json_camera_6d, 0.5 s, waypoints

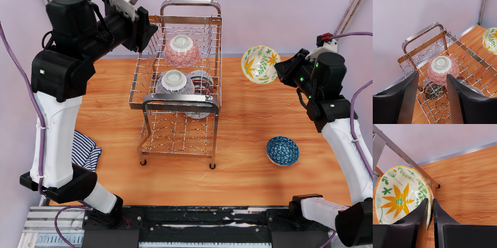R 284 -176 820, -19 -71 68, 90 16 41, 5. L -89 -233 618, 59 -63 50, 78 61 -15, 42. Camera 962, -3 -51 -86
{"right": {"position": [0.284, -0.176, 0.820], "rotation": [0.398, -0.689, -0.606, 0.899, 0.159, 0.409], "gripper": 0.005}, "left": {"position": [-0.089, -0.233, 0.618], "rotation": [0.213, -0.477, -0.853, 0.779, 0.609, -0.146], "gripper": 0.042}}

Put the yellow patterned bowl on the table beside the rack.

{"right": {"position": [0.316, -0.143, 0.870], "rotation": [0.354, -0.778, -0.520, 0.915, 0.171, 0.366], "gripper": 0.000}, "left": {"position": [-0.089, -0.234, 0.615], "rotation": [0.210, -0.473, -0.856, 0.782, 0.607, -0.143], "gripper": 0.042}}
